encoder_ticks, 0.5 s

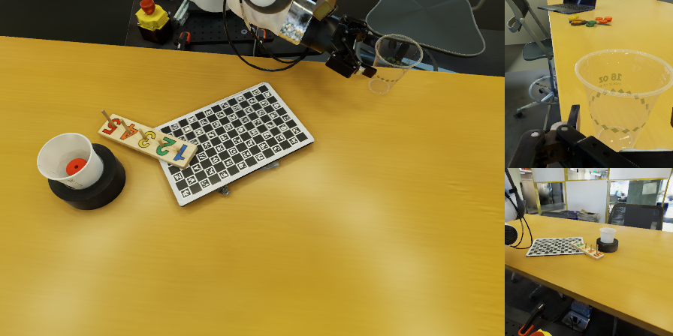R joints 7 14 20 -150 131 120 9, 400 378 75, 32 92 -24, 94 -33 1, 84. Camera 894 95 543, -44 1 -90, 1 100 1
2130,2209,2271,345,3543,3414,2146,84

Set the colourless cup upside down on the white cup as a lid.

2161,2283,2280,418,3584,3439,2121,84
